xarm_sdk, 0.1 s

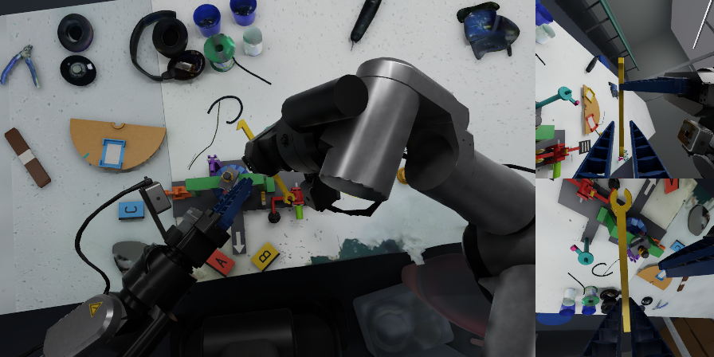R 400 -57 279, 22 38 -90, -53 82 21, 8. L 333 -30 265, 71 -69 -11, -21 -36 91, 19. Camera 241 -57 859, 17 -2 -99, -11 -99 0
right.set_servo_cartesian([399.6, -56.9, 278.6, 166.7, 22.6, -152.3])
right.set_gripper_position(66)
left.set_servo_cartesian([333.5, -29.6, 264.8, 97.0, -23.8, 42.9])
left.set_gripper_position(156)

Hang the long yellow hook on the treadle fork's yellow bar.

right.set_servo_cartesian([399.7, -57.0, 278.5, 166.7, 22.6, -152.4])
right.set_gripper_position(0)
left.set_servo_cartesian([342.3, -37.6, 262.5, 97.4, -24.2, 42.7])
left.set_gripper_position(152)
